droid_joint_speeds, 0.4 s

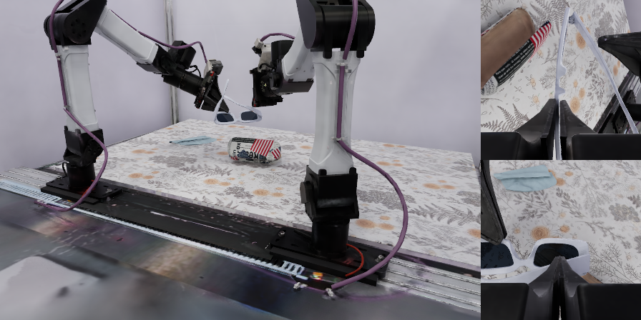R joints 36 93 54 26 -15 -3, 371 14 190, 61 76 -22, 78 -63 -1, 0. L joints -12 91 56 -3 45 -27, 352 99 166, 41 -81 -42, -37 -57 74, 4. Camera -578 -427 383, 84 43 -33, 46 -89 0

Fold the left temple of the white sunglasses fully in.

[0.06, 0.21, -0.03, 0.23, 0.06, 0.01, 1.00, 0.00, 0.00, 0.00, 0.00, 0.00, 0.00, 1.00]
